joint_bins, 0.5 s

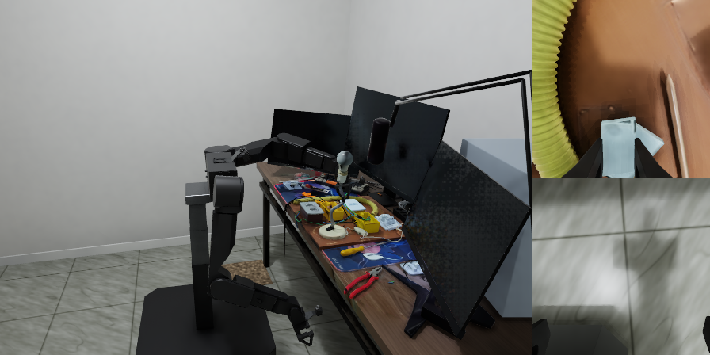R joints 7 11 -3 -72 -10 7 44, 421 -299 -398, 38 1 -92, 0 -100 -1, 99. L joints 93 -19 -103 63 100 12 -68, 721 95 37, 18 -11 -98, -52 -85 0, 19. Torso joints 180. Base. Camera 0 -1617 815, 17 92 -34, 98 -18 0

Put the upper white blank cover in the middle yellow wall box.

128 128 128 128 128 128 128 252 129 124 128 140 128 139 126 35 128 128 128 128
